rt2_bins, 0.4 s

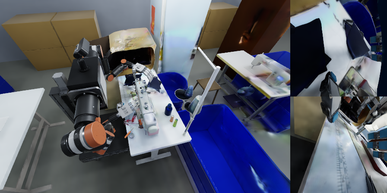R 253 43 24, 13 68 -72, -97 25 6, 127, tips -101 -40 148, -152 -185 137, -121 -199 136, -106 -238 122. L 457 333 93, 4 4 -100, 98 -21 3, 141, tips -104 36 147, -156 203 128, -125 218 128, -93 232 128. Camera 230 -777 1038, 16 65 -74, 97 -24 0

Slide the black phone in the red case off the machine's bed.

0 135 128 138 127 128 130 4 128 131 129 121 119 123 121 119 123 129 129 129 128 128 128 128 128 128 5 128 128 128 128 128 128 128 128 128 128 128 128
